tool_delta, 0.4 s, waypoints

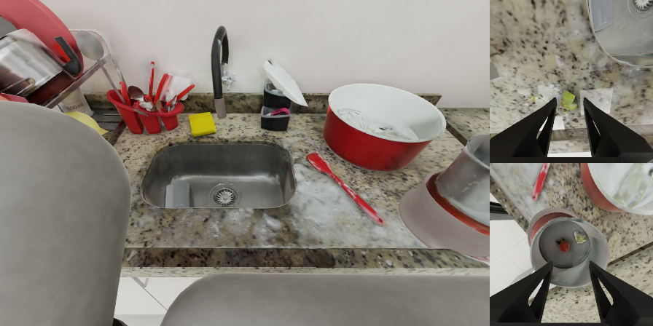R 515 261 306, -10 99 6, 54 1 84, 59. L -318 462 271, 0 99 10, 100 1 -9, 43. Base. Camera 476, 0 71 71, 100 0 0

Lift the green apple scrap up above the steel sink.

R500500500500500500501 L500498500500500500489
